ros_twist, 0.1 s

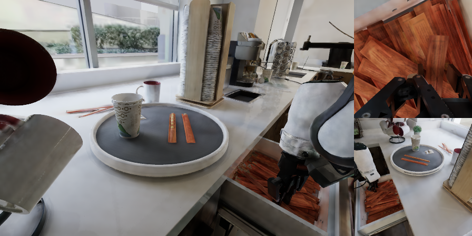R 314 -15 91, -2 6 -100, 64 77 4, 38. Camera 432 448 498, 41 -82 -40, -89 -46 4

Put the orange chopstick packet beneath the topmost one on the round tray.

twist: {linear: {x: 0.000, y: 0.000, z: 0.000}, angular: {x: 0.00, y: 0.00, z: 0.00}}
gripper: {position: 0.038}
